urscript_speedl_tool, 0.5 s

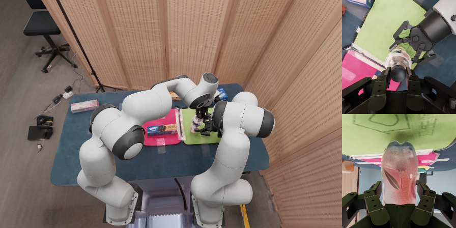R 175 1093 548, -93 31 18, -19 0 -98, 61. L 172 947 549, -1 100 1, 60 1 -80, 26. Camera 1183, 0 86 50, 100 0 0

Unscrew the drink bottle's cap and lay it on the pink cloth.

speedl(in_tool([-0.002, 0.002, 0.000, 0.00, 0.00, 0.00]), a=5) # right
rq_move(190) # right
speedl(in_tool([0.000, -0.001, -0.043, 0.01, 0.01, 0.01]), a=5) # left
rq_move(254) # left
